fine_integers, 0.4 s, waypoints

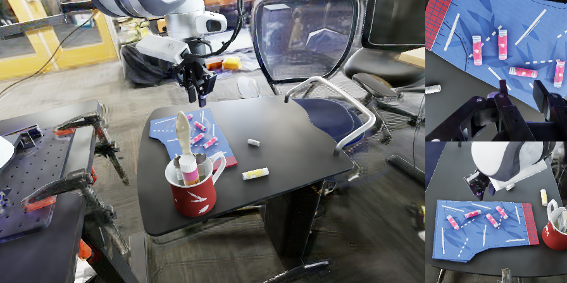R 460 120 117, 1 2 -100, -49 87 1, 34. Camera 355 -441 414, 18 77 -61, 95 -30 -9
45996,12046,11666,-7966,30202,177,3384

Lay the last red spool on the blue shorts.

44604,11978,14423,-8493,30344,-28,3414
